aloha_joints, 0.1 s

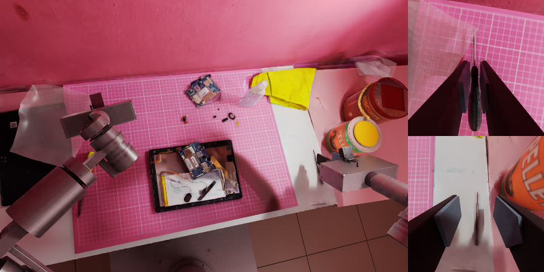R joints 104 -60 46 115 10 -84 -130, 354 -415 61, 47 -1 -88, -1 -100 0, 41. L joints -129 -105 147 -44 -2 68 -65, 578 183 26, 41 7 -91, 16 -99 -1, 11. Camera 317 78 743, 21 -21 -95, -18 -97 17
[-2.245, -1.831, 2.566, -0.769, -0.039, 1.181, -1.142, 0.14, 1.814, -1.039, 0.802, 2.013, 0.183, -1.462, -2.266, 0.50]

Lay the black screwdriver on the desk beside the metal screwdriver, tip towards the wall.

[-2.246, -1.832, 2.569, -0.791, -0.035, 1.203, -1.145, 0.00, 1.814, -1.039, 0.802, 2.013, 0.183, -1.462, -2.266, 0.50]
